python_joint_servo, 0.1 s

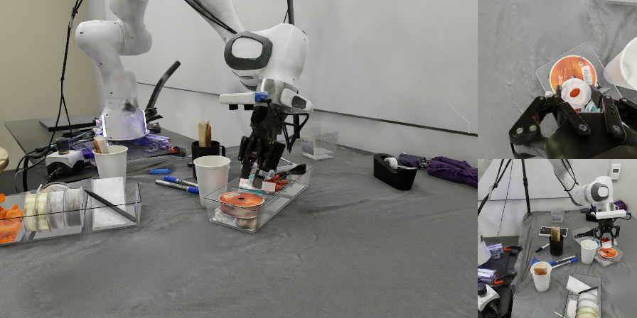R joints 7 43 1 -94 -34 132 -48, 681 21 85, 6 -41 -91, -98 16 -13, 53. Camera 1236 -448 353, -75 59 -29, 62 79 0
arm.servo_j([0.124, 0.751, 0.021, -1.649, -0.591, 2.311, -0.845])
arm.gripper.move(0.053)

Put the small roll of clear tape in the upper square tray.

arm.servo_j([0.110, 0.596, 0.054, -1.688, -0.541, 2.183, -0.916])
arm.gripper.move(0.029)
